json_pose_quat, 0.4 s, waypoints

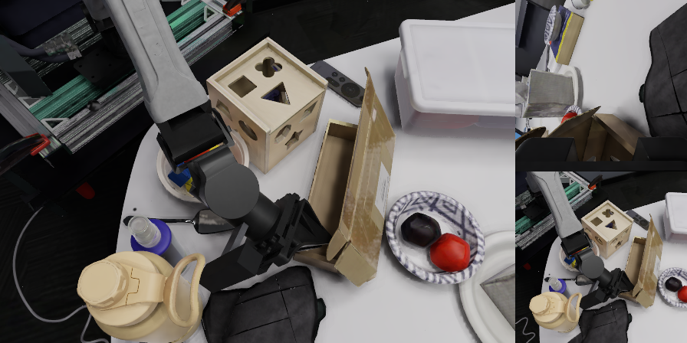R 531 -58 79, 86 16 -48, -38 -44 -81, 16. Camera 563 -229 582, -30 34 -89, 75 67 0
{"arm": {"position": [0.531, -0.058, 0.079], "rotation": [0.323, -0.752, 0.419, -0.392], "gripper": 0.016}}

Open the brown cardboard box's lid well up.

{"arm": {"position": [0.570, -0.053, 0.063], "rotation": [0.324, -0.755, 0.415, -0.392], "gripper": 0.009}}
